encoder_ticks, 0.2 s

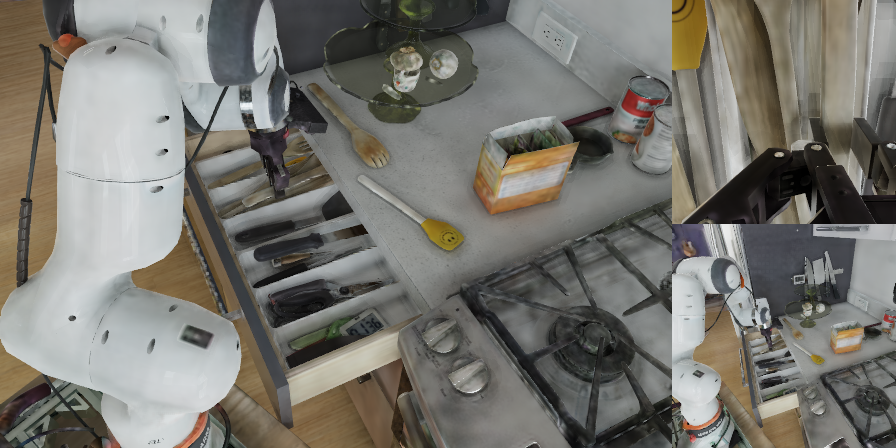R joints 24 26 6 -122 -12 145 -115, 484 271 -95, -1 -10 -100, -44 -89 9, 21. Camera -99 -367 762, 51 42 -75, 65 -76 1
2320,2341,2119,656,1910,3700,739,21

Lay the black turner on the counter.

2339,2341,2102,642,1882,3735,774,0
